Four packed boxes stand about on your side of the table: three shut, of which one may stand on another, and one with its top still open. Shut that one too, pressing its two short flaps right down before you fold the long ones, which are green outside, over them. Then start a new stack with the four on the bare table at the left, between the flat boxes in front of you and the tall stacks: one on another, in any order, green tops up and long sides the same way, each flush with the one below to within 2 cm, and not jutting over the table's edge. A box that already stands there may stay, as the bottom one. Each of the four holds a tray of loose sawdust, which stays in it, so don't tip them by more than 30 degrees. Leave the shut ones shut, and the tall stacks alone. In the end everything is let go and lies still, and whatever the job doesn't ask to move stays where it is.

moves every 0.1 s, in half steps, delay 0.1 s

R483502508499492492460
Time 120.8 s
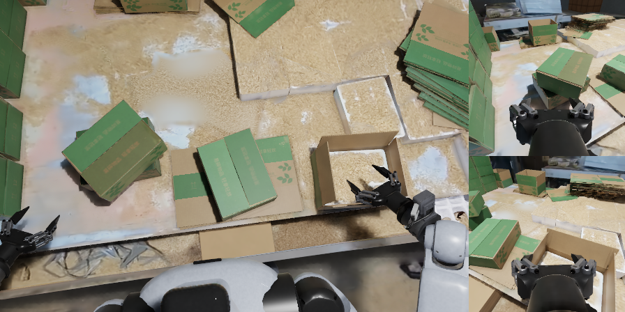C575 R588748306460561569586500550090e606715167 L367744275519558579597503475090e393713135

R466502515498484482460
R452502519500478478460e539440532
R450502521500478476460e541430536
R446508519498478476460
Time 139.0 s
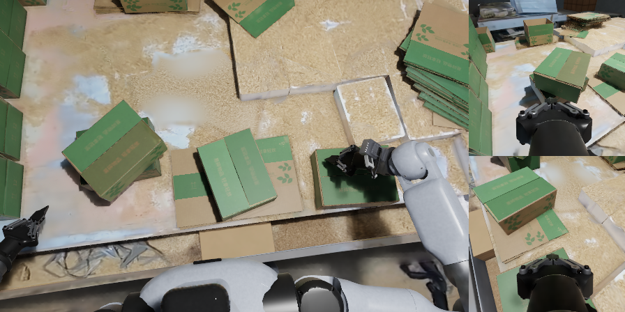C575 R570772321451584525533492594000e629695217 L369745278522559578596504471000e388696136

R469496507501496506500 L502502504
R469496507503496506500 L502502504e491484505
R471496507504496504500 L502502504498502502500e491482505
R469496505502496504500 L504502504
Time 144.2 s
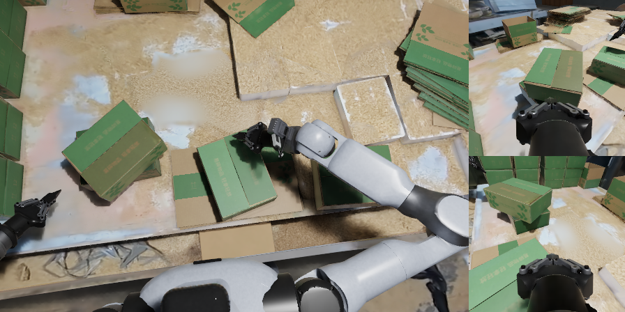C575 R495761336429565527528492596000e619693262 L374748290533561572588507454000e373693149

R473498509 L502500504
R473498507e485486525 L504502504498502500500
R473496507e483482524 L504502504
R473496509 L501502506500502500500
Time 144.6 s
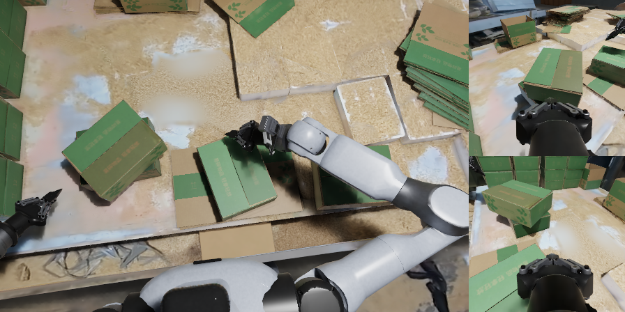C575 R489760337429565527528492596000e616693268 L375748291533562571588507453000e372693150

R471496509 L501502506
R473496509 L502502504500502502500
R473496509 L502502504
R473496509 L504502504500504500500
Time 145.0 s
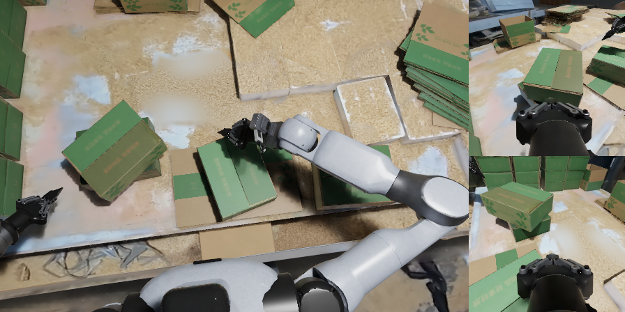C575 R484759339429565527528492596000e613691273 L375748292534562571587507452000e372693151

R471496507 L504500504
R471496509e479482524 L502502504
R471496509e479478524 L502502504498502502500
R473496509 L501502506
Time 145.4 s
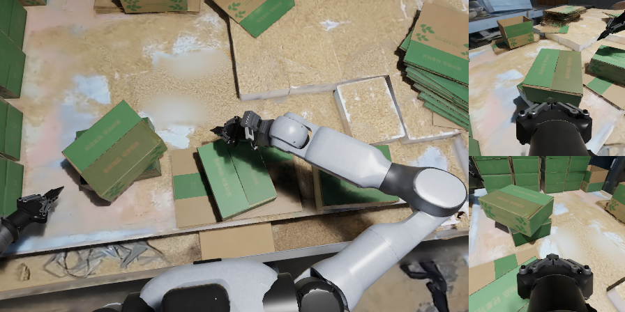C575 R478758340429565527528492596000e609690277 L376748293535562570586508450000e371693152

R473496509 L501502506
R473496509 L502502504500502500500
R471496509 L502502504
R471496509e478482522 L502504504
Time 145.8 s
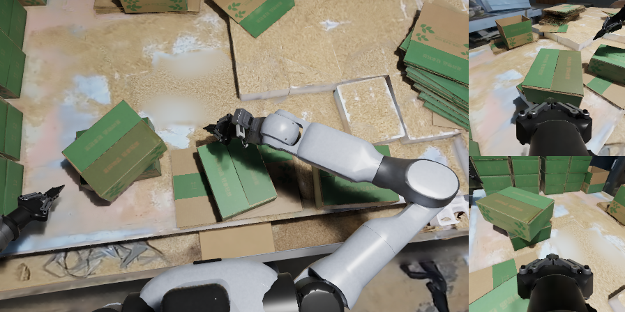C575 R472757341429565527528492596000e605688282 L376748294536563569586508449000e370693153

R473496507500502502500e476478522 L502504504500502500500
R475496510 L502502504
R473498509 L502502504500504500500
R471496509 L504502504
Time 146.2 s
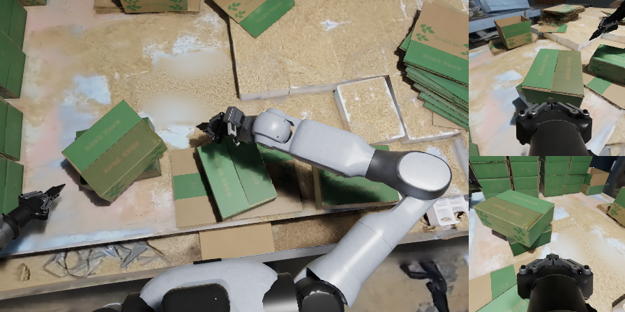C575 R467757342429565527529492595000e600685286 L377749295537562569585508448000e369693154

R471496509 L502504504
R473498509498500500500e472480521 L502504504498502502500
R471496509e470476521 L502502504
R473494511500500500500 L504500504e495510506
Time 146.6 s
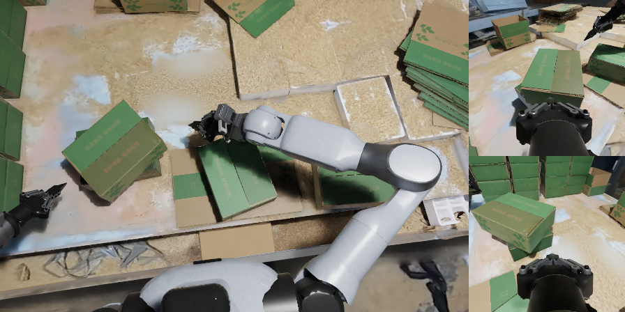C575 R461756343428565526529493596000e595684290 L377749295537563568584508447000e368693156

R473496509 L502502504500502500500e495510506
R473496511498500502500 L503500506
R471496509 L501502506500502500500
R471496509496500502500e470482517 L503500506
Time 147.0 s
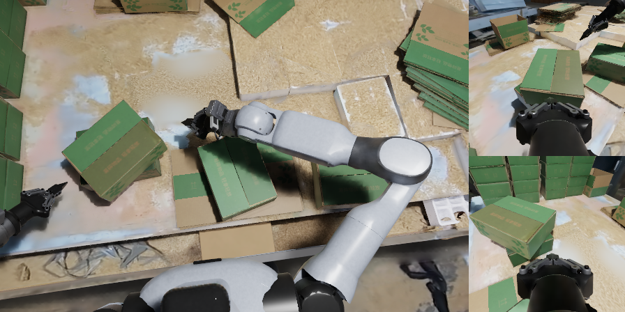C575 R455755345428565525529494596000e590682293 L377749296538563568584508446000e367694157

R471496509e468478517 L503500506500504502500
R473496511498502500500 L502500504
R473496509 L501500506
R473496509496500502500 L501500506
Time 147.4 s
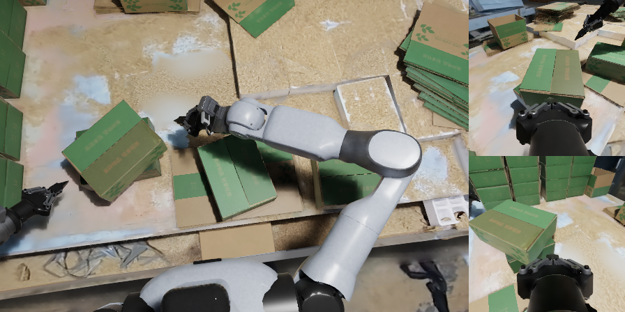C575 R449754346428565524529497596000e585679296 L378750297539564567583508444000e366694158

R471496509494500501500 L503500506500502500500
R473498511494500501500e469486513 L502502504
R469494509494500503500e467482513 L502502504500504500500
R475496511 L502502504
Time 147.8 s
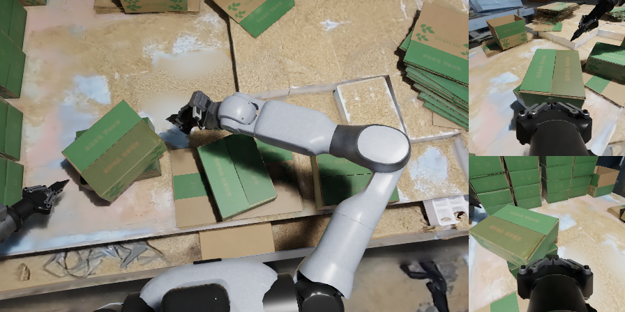C575 R443753346427565521528502596000e579679299 L378750298539564566582508443000e365694159

R475496510496500502500 L501502506
R475496508494500501500 L502502504
R477496510494502501500 L502502504
R479498508494502501500 L502500504500502502500
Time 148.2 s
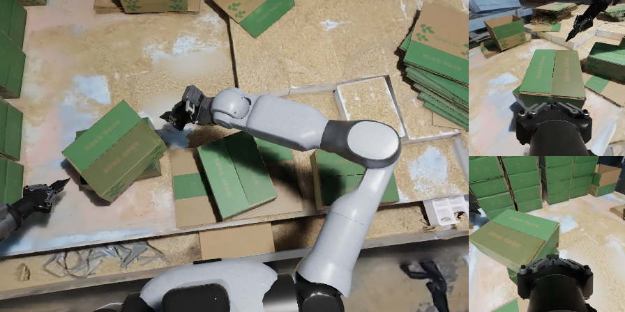C575 R439753348426565518529506596000e574677301 L379750299540564566581509442000e365694160

R481498506494500501500e475486506 L502500504
R483498506e475482506 L502500504
R485498509498500502500
R487498505
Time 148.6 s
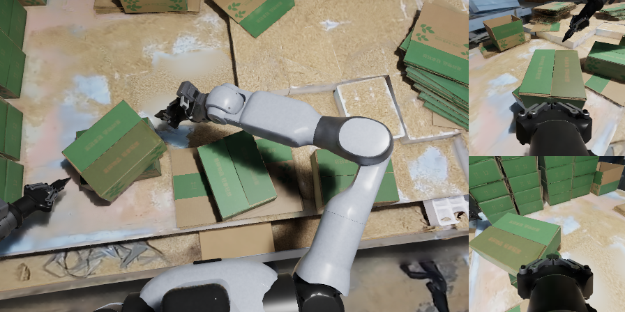C575 R435752348425565516528509595000e570676302 L379750299540564565581509441000e364694161

R489498505496502502500 L500502502
R487498505 L500502502500502500500
R487498505498500502500e482486502 L502502502
R488500503496500502500e482484502
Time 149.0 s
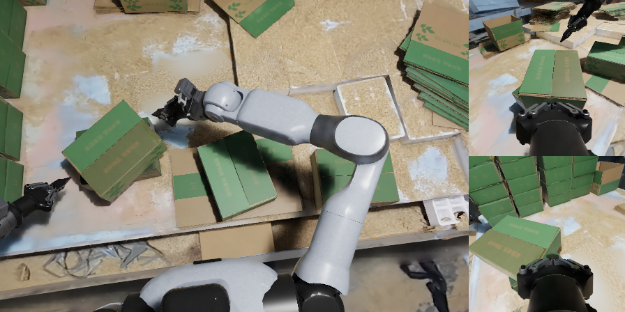C575 R432752349424564514529513595000e568676303 L379750300541564565580509441000e364694161

R491500505 L502502502
R491498505498500500500
R490498503
R489498505498500502500 L502502502
